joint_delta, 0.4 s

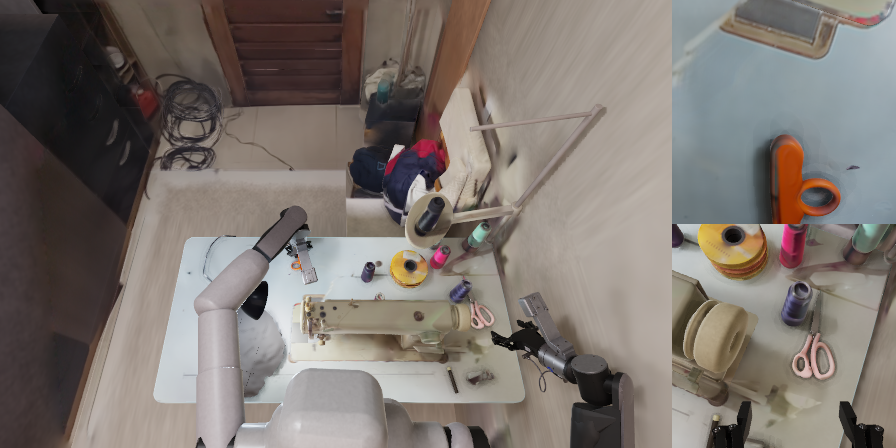R joints -70 48 91 -127 35 61 64, 261 -439 233, 54 17 -83, 35 -94 3, 70. L joints -85 11 114 -41 8 -39 -60, 573 128 16, 10 3 -99, -30 95 0, 23. Camera 38 15 1215, 48 -1 -88, 0 -100 1

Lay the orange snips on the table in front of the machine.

L458523487456466502452477
